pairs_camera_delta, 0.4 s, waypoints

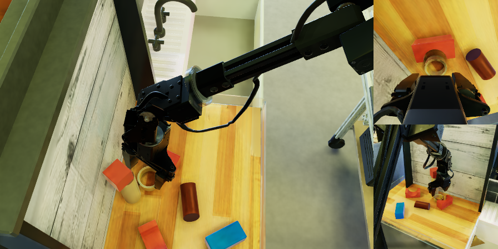R -65 75 583, -11 61 79, 81 51 -28, 50. Camera 683, 0 -49 -87

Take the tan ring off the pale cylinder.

position x=-3 y=+15 z=+27 rotation rx=-0.5 ry=-0.1 rz=+0.5 grip=+1
